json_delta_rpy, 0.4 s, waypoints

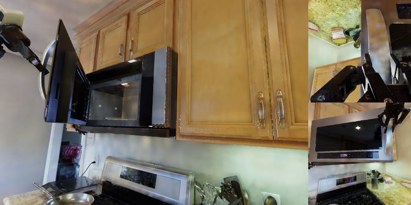R 323 196 725, 46 -54 -70, 75 66 -1, 33. Camera 0 -425 524, 89 43 17, 43 -90 4

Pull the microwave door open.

{"arm": {"position": {"x": -12.1, "y": 18.1, "z": 1.1}, "rotation": {"roll": 0.7, "pitch": 0.1, "yaw": -1.7}, "grip": 0.00}}
